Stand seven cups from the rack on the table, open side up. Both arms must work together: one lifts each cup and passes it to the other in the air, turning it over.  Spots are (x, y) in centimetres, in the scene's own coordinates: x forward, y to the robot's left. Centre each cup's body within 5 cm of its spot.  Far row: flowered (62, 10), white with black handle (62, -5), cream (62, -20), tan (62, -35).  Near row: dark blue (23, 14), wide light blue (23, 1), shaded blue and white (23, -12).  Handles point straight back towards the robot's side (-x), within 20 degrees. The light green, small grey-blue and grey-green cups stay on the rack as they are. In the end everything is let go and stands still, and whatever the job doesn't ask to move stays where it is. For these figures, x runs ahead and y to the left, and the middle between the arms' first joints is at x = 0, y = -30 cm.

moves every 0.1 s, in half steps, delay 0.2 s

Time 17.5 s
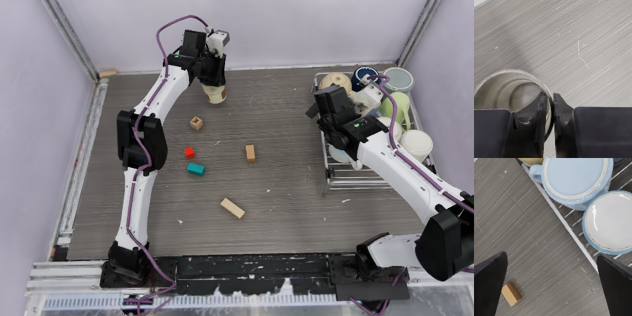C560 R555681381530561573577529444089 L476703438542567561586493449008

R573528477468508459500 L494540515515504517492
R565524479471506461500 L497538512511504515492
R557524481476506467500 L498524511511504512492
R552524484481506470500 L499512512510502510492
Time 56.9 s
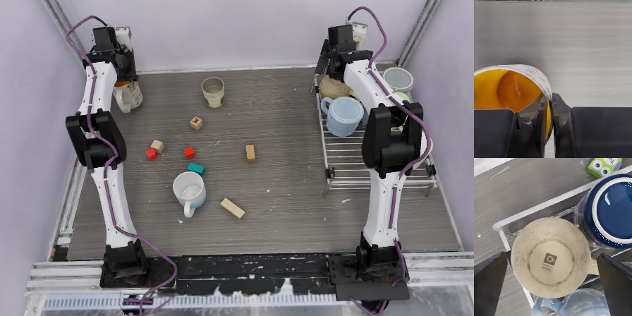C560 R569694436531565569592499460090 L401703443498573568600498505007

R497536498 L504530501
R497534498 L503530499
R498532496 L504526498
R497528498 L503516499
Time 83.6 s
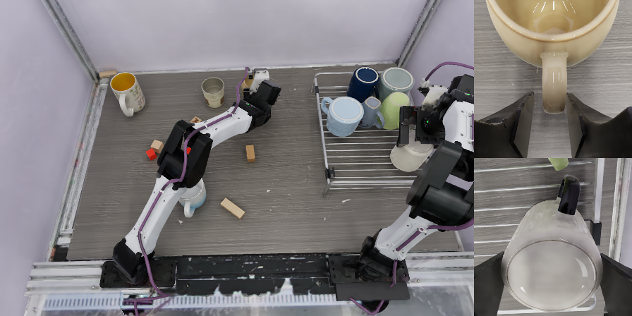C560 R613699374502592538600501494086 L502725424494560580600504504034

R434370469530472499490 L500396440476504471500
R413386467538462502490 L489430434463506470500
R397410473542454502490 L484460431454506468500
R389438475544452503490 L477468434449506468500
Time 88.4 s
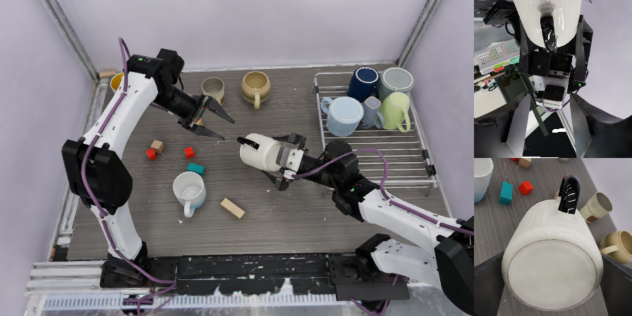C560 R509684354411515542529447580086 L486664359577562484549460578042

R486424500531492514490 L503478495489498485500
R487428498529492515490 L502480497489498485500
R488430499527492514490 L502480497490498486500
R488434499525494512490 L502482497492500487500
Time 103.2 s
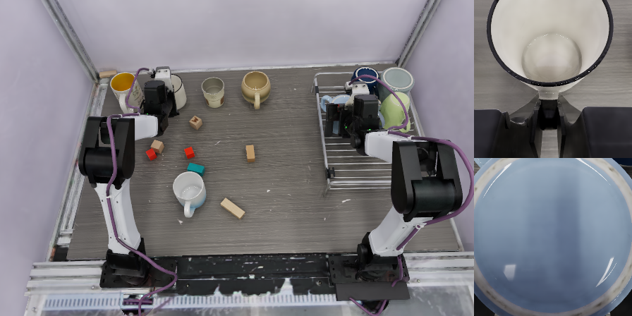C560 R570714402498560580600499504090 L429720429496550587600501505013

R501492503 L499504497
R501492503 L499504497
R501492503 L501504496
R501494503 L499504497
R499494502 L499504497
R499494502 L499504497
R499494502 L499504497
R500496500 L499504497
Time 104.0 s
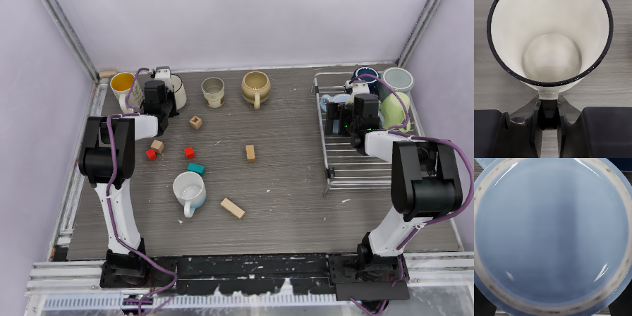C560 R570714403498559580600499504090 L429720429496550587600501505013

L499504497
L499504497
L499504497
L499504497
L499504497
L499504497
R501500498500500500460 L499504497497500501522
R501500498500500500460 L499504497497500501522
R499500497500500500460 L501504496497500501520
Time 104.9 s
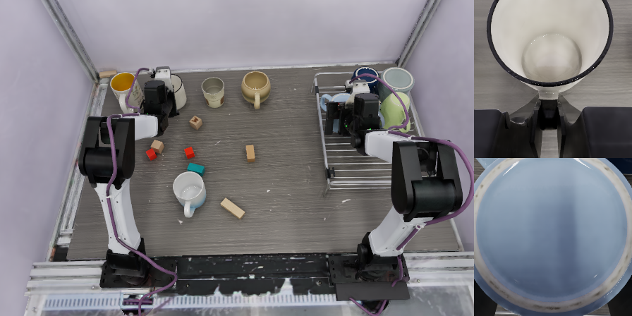C560 R570713403498559581600499504089 L429720429496550587600501505014

R499500497
hold
hold
R499504497
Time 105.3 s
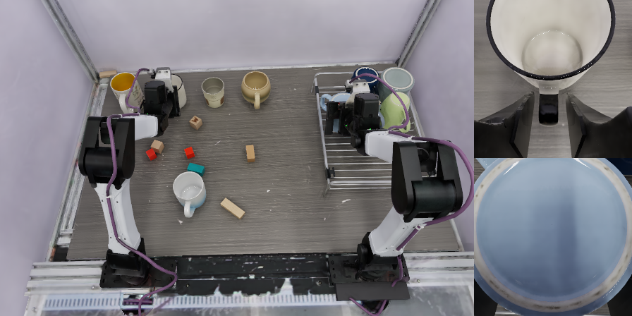C560 R570713403498558581600499504089 L429721429495551586600501505034

R499504497
R499504497
R502490497 L501486491
R503476495 L501476481
R500440490499500504490 L502450458
R497408486500498507490 L502422441499500497500
R480390486503498521490 L507410437493498488500
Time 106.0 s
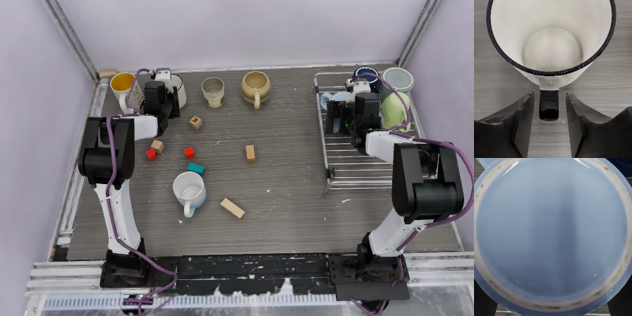C560 R570710402498558582600499504089 L429720426495552585600501505034

R462384491508494534490 L511412442486498478500
R445404489507492543490 L516442448474496470500
R435430485503490548490 L521468451464496464500
R443456488496492541490 L522482464468498466500
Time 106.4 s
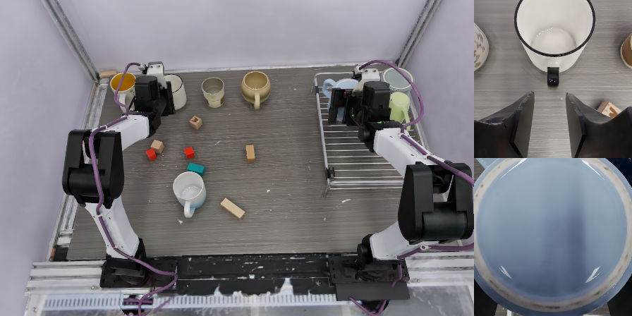C560 R566691401491550586599509505089 L430705418497554584600497505034

R435456489501492542490 L522476464469496464500
R429446490504492544490 L521466461467496463500
R432444493506490538490 L521462469474496468500
R421440492511488541490 L525452471475494466509
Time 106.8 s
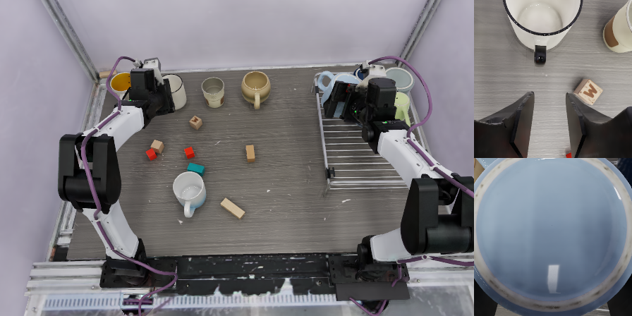C560 R561686399481547586596528506089 L433703413504567574598484508034

R415438493511488544490 L529456464472494464509
R425448497510490538490 L526462469475496466506
R418448492511490541490 L529460469473496465500
R417452490511490544490 L531466465468494461500
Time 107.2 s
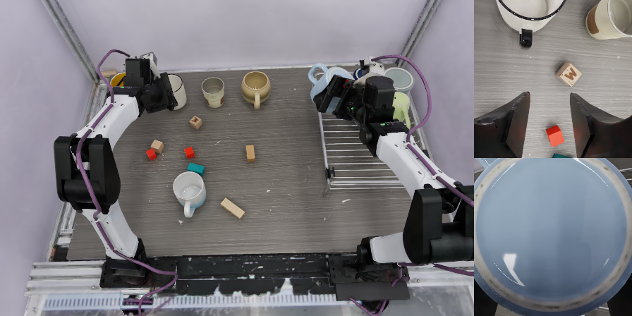C560 R550677398470538588589545511089 L436696411512573568595472513042

R429464490510492538490 L529472469469496467500
R423460489511492541490 L532472471469496464500
R420454489512492542490 L535484466463496462500
R431456492511494537490 L530496470465496466500
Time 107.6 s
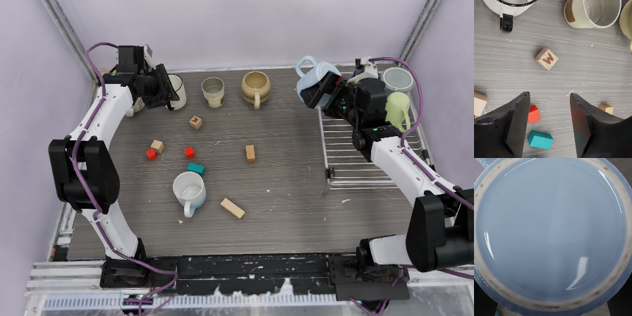C560 R541671396462527588579559516089 L440688407521576562591461517042

R426452491515494539490 L534490468462496464500
R427450494515496542490 L535484466460494463500
R439458497513498538490 L532484471465496466500
R432458497513498541490 L534482468464494464500
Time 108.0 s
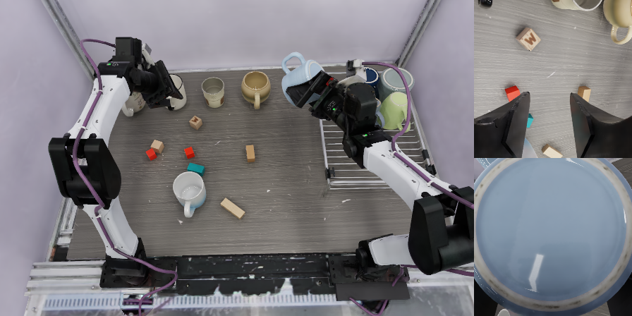C560 R529666393453515587566571523089 L444685404531580552584452524042

R431462499512500542490 L538480463461496461500
R440476503510500536490 L532482471465496466500
R431482501508500537490 L535478470464496464500
R431478501509500540490 L535476466461496461500
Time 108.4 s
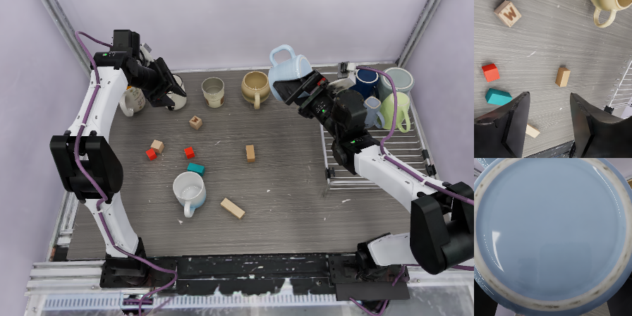C560 R518658391449500586551581530089 L449680401541581543577444532042

R440480503508502537490 L533480469463496465500
R432480500509500540490 L536474469463496462500
R432476500511502544490 L538472465459494460500
R443480502510502538490 L533476469463496465500
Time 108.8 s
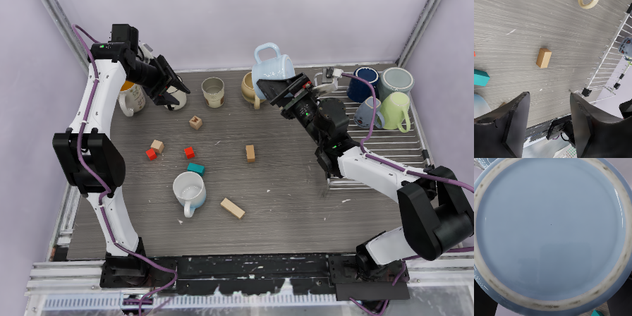C560 R508655389447488584536587535089 L453676398551579534569439539042

R434478501512500540490 L535470470463496462500
R430468503514500543490 L536468469459496460500
R441462505513502541490 L534472472464496464500
R442460504515500539490 L536466469459494460500
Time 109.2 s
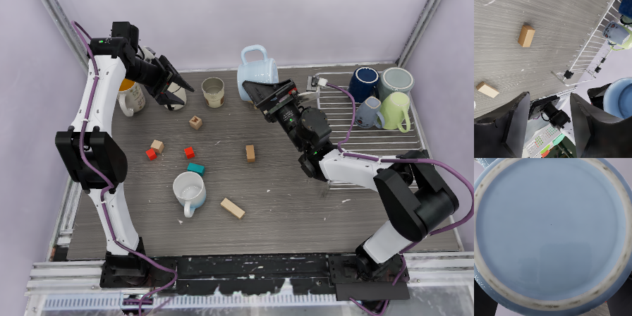C560 R498656388449477583521590537089 L458671394560576525560436548042

R453456505514502536490 L540460467457494456500
R470458509514504529490 L547450467453494451500
R480470508509502518490 L547450467453494451500
R491484506505502511490 L540460474460496459500
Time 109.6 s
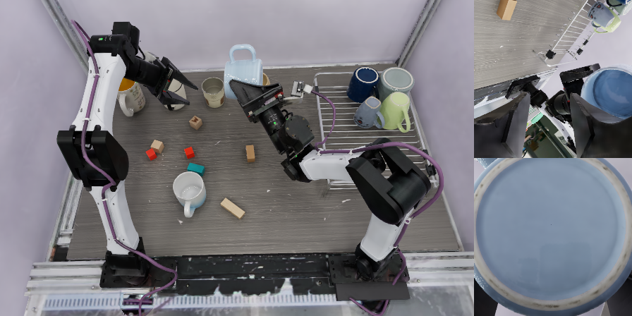C560 R490652388453466581506591542089 L462666391571569517549435558042

R493490507503502507490 L537464477463498462500
R491494506 L534468479466498465500
R488498507 L534470479467498467500
R488500507 L532474481470500470500
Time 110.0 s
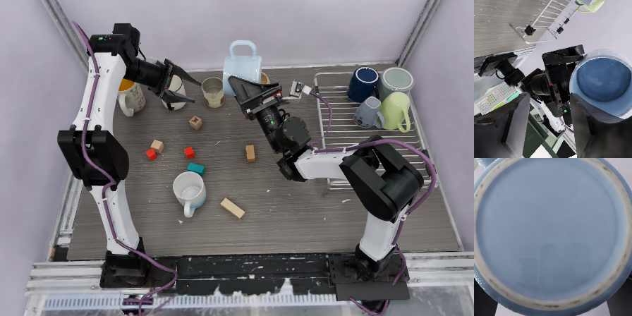C560 R490650388456463581503590543089 L466661388579560512538437567042

R489506502 L530480481472500474500
R493508500 L528480483474500475500
R496506499 L527478482475500476500
L527474485480502476500
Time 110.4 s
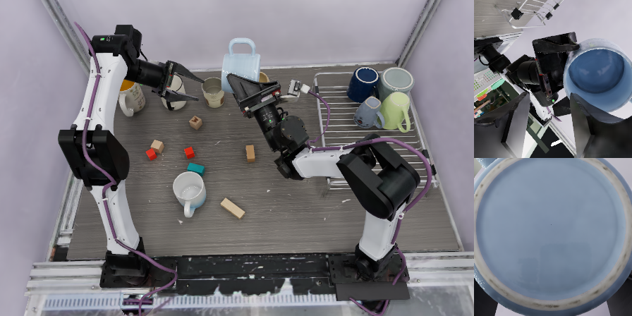C560 R489650389456462581503590544089 L468659387584554508532440573042

L527472485481502478500
L523472484485502480500
L519478486487502484500
L513482487489502485500
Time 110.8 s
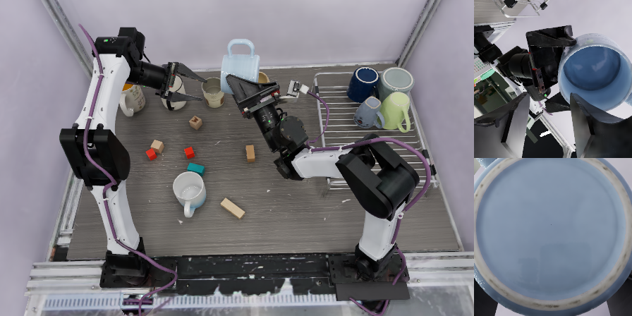C560 R489650389456462581503590544089 L471657386586550506528442577042

L513482487492502487500
L512482486492502487500
L512482486492502487500
L511480488493502488500
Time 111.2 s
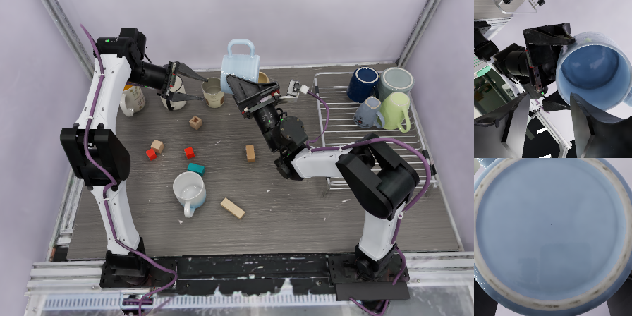C560 R489650389456462581503590544089 L471658386587549505527444578042

L507482490496502492500
L505488493
L501494496
hold
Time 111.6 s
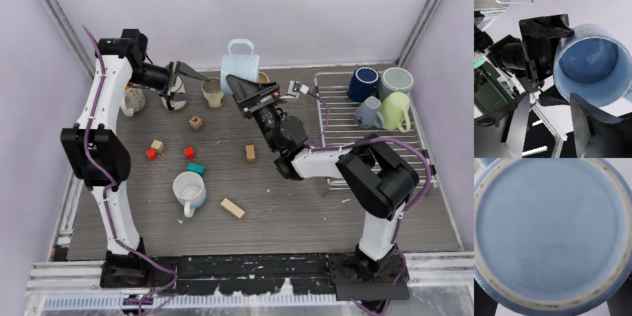C560 R489650389456462581503590544089 L473655385589545503525444579042

hold
hold
hold
hold
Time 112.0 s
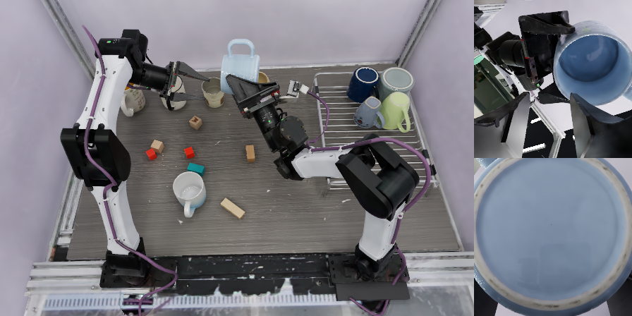C560 R489650389456462581503590544089 L473655385589545503525445580042

hold
hold
hold
hold
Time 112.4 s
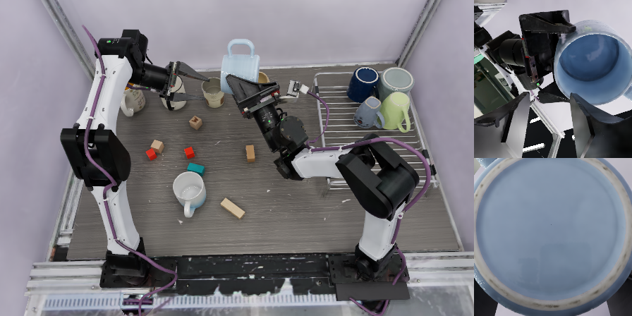C560 R489650389456462581503590544089 L473655384589545503525445580042

L499504502
L499504502
L511504502
L523502501502496501500
L542508502
L555516501
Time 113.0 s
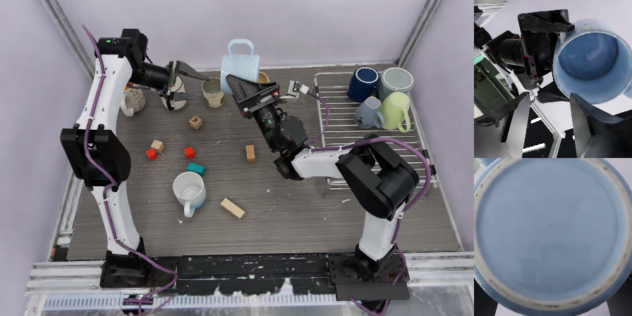C560 R489650389456462581503590544089 L474654385590544503525445580042

L559522506
L558530515
L547532520501494503500
L537528520502494504500
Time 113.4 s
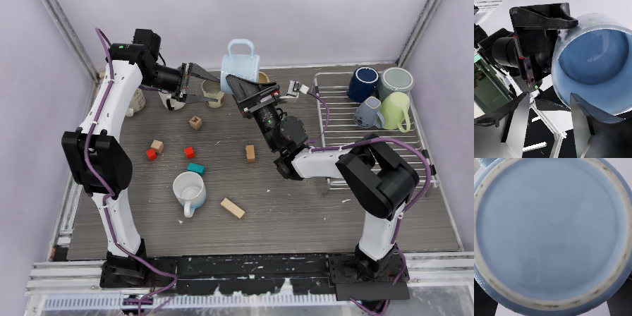C560 R489650389456462581503590544089 L483655382590543502525445579042

L522522517502494504500
L513518516502494504500
L505518513502494504500
L500518510502494504500
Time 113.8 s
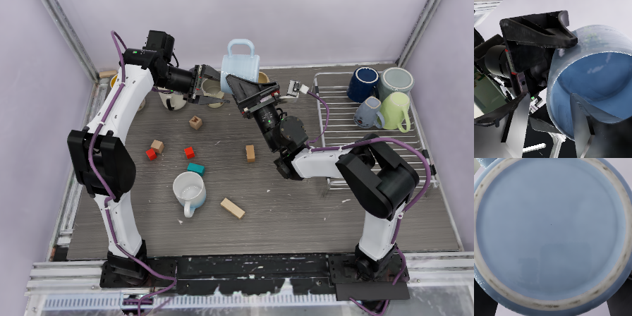C560 R489650389456462581503590544089 L488656383590543502525445580042

L499518509502496504460
L500518507502496504460
L500516507502496504472
R504504505498504499460 L501512503505500503493
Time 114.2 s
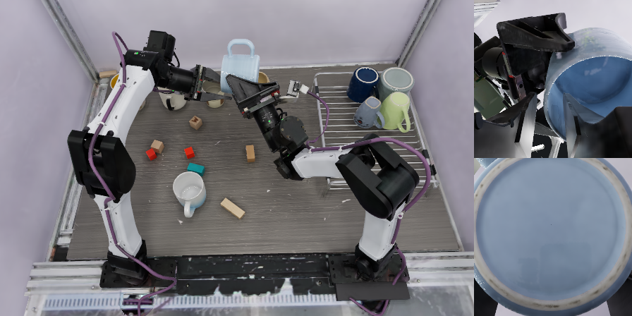C560 R488650388454461580502589545086 L488657384590544504523446581007

R504504505498504499460 L501512503508502503493
R504504505498504499460 L501512503508502503494
R502504504498502499514 L501512503508502503494
R502504504 L501512503508502503494
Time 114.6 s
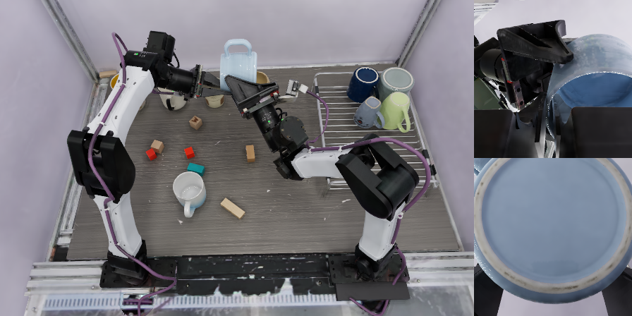C560 R488650388454461580502589545086 L488657384590544504522447582007

R503502502 L501510503508502503494
L501502498503502499495
L499496497497500498495
L499496497495500497495
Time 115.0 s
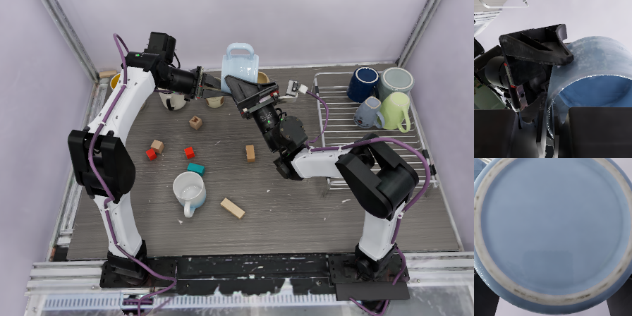C560 R488650389455462581503590544089 L488659385589546505524443579006

R509506480 L478494500497500498495
R519516462 L460494502498500499495
R527528436 L441496501508502503495
R535536417501500496500 L430492503514504505495
R533536409500500493500 L424486509523504506495
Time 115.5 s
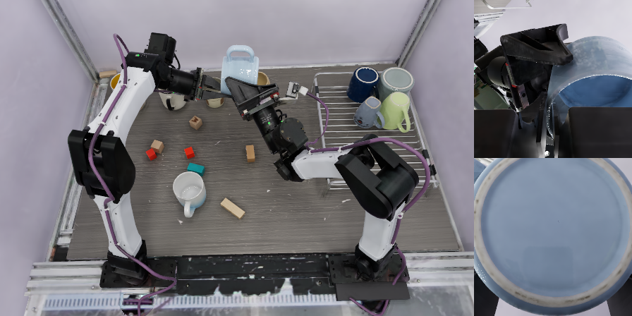C560 R489652386455462581502590544090 L487660383588547504527444578006

R542540417504498481500 L430488503532508507495
R555554431501496470500 L437496496535512509495
R554558452502496465500 L450498492530512509495
R559560475502492458500 L448494491533512508495
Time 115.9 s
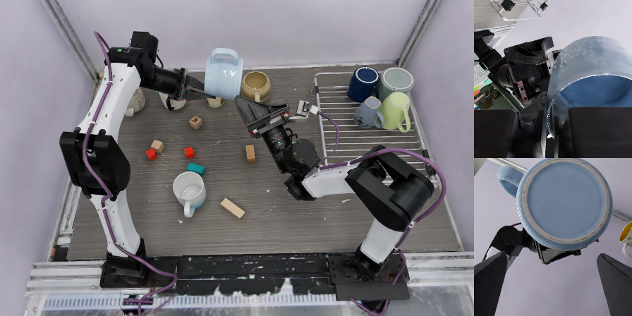C560 R496655374454462580504589545090 L476661384585552508532436570006

R562568501499490451500 L446488490535512509495
R563582511496490446500 L446484490536512508495
R556588517492486444500 L446480487535512509495
R549594517489482442500 L446478483538512509495
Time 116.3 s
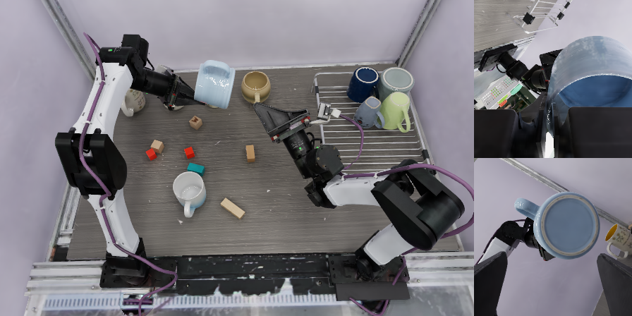C560 R510654374452462579515585550090 L468665383582557510541430558006

R547598523486480442500 L449474479537512510495
R549596524485480441500 L448474477538514511495
R548588525485478444500 L448478474535514512495
R545574526487478448500 L449486475531514511495
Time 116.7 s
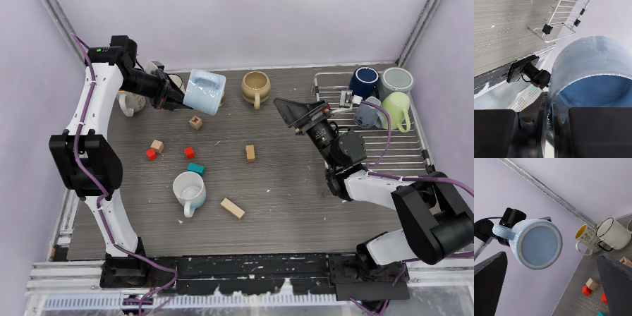C560 R521659380445473579532581550090 L461666382578561514551425542006

R547562530491478450500 L448492474529514510495
R549562531491478450500 L447498471528514512495
R548566533488478453500 L450500471527514514495
R550574537486478454500 L451498472527516514495
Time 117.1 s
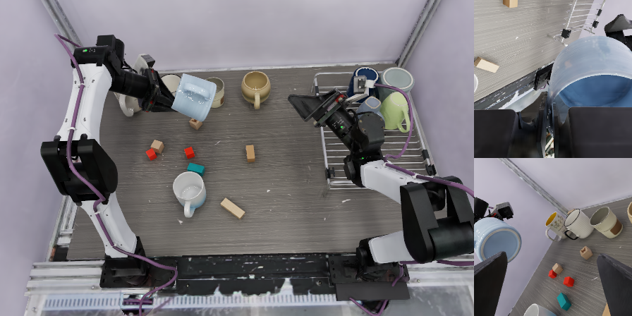C560 R532661387438485577546572552090 L453667380574564519560424525006

R552580538483480454500 L451498472527516514495
R553580536483480454500 L453500470524516514495
R556576536484482455500 L451504469521516515495
R557574537484482455500 L451504469523516516495
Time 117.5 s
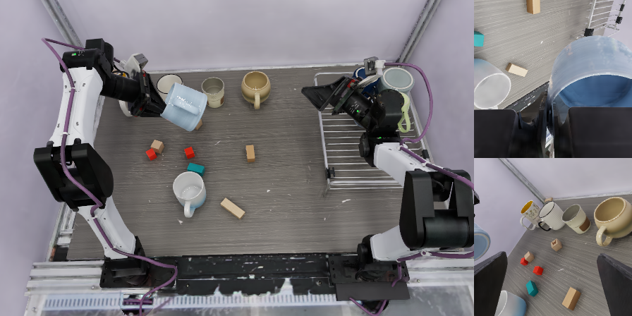C560 R542664396433497574558561554090 L446670377570568522569428508006

R557576534482482459500 L455504470521516515495
R558576535482482459500 L454506468521518515495
R560578533481484460500 L455508470521518515495
R559578531482484463500 L455510470521518515495
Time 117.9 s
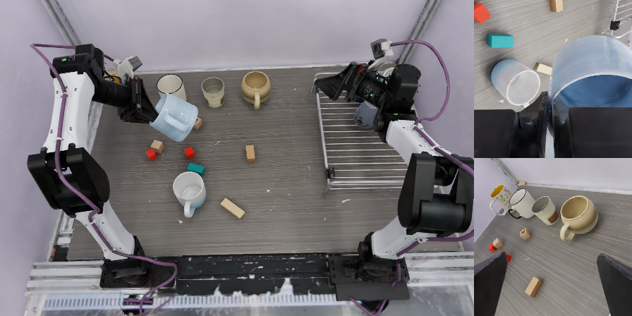C560 R552666406432510573568547557090 L439672374565572524576435492006

R560578529482484463500 L457512468519518515495
R559578528482484463500 L454512471520518516495
R557574527480484465500 L456512475520518516495
R555574526480484465500 L458516473519518518495
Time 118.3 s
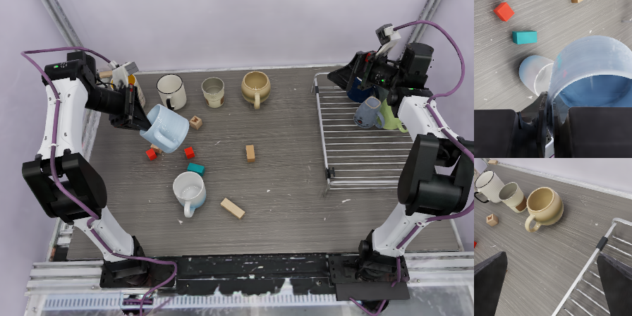C560 R563669416434524571574533558090 L433676371560576526580445476006

R558574525480484465500 L458518473521520519495
R558576525481486468500 L459518475519520518495
R562578526479488466500 L459522475518520520495
R562582526479490466500 L458524476518520520495
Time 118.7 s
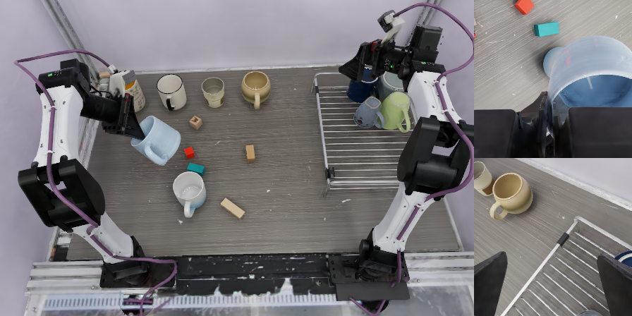C560 R572671425436535569577517562090 L427680367555579527581456462006

R559578523479490466500 L461526476516520518495
R555584523478490468500 L459530475517522521495
R552590526479490471500 L460534473519524522495
R541588514477492477500 L467530477515520520495
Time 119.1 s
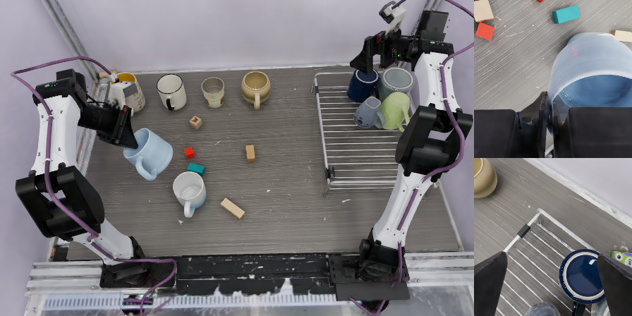C560 R582675435442545568577502564090 L421685364550582528580469448006

R529596503476494486500 L468538476516522523495
R519598496474494492500 L467546477518526527495
R511578488478496497500 L471560475517532531495
R506560485480496501500 L474562478517532531495
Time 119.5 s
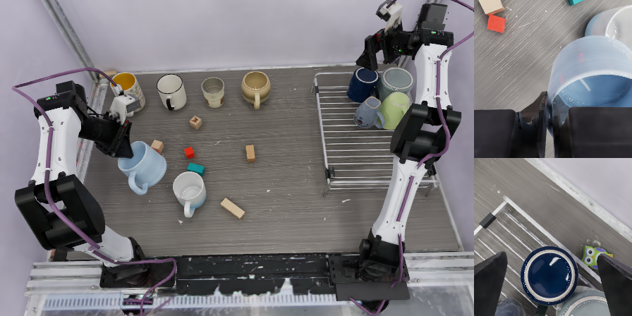C560 R587682442447553566576494565090 L418691360544585529574484435006

R499552473481496504500 L480542491515524525495
R496544473482496505500 L486538500513520521495
R497542476482496505500 L492532504511518520495
R497542476482496505500 L496536502508518517495
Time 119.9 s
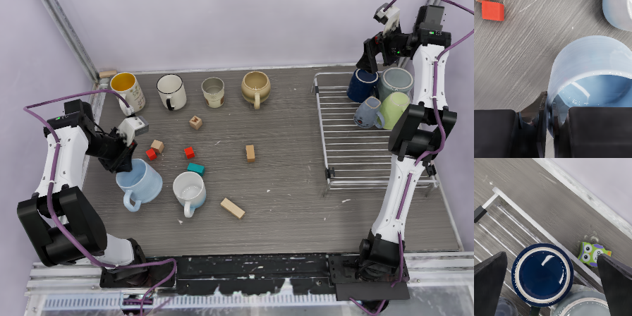C560 R588684443448555565575493566090 L415700356537588529564498424006

R497540479484498506500 L498532499504514515495
R498532484488498507500 L494518501503508509495
R497516491492498504500 L495514504503504507495
R495512494495498504500 L496514502501502506495
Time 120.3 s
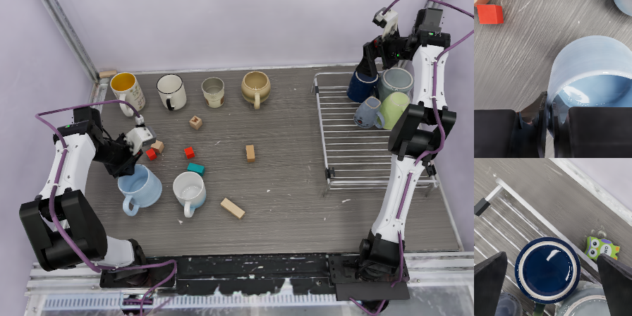C560 R589688441447558562575497566090 L416705356533590529556506417006

R492508497 L498516499
R493496500 L499518497499500504495
R493490503 L499518497
R493490503 L498514499499498504495
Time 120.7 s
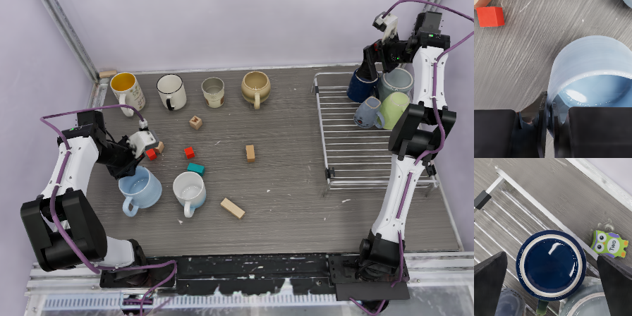C560 R589691440447560560575500566090 L415708356532590529553508416006

R496492502 L497508501
R496492502 L496502499
R498492503 L496500499
R498494503 L498500496
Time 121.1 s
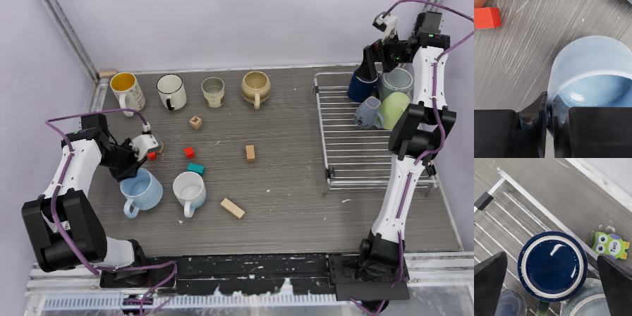C560 R588691440446559560574501567090 L416710356531590530552510415006

R499494502 L498500496
R501494503 L498500496
R501494503 L499500494
R501494503 L501500496
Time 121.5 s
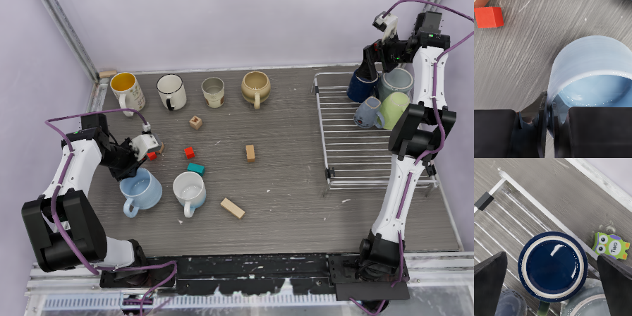C560 R588690440446559560574501567090 L415710356530591530552511415006

R501494503 L501500496
R502494501
R502494501
R500496500
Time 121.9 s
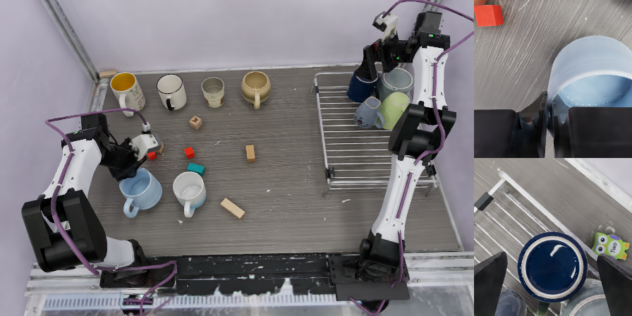C560 R588690440446559560574500567090 L415710356530591530553510416006

R500496500
hold
hold
hold
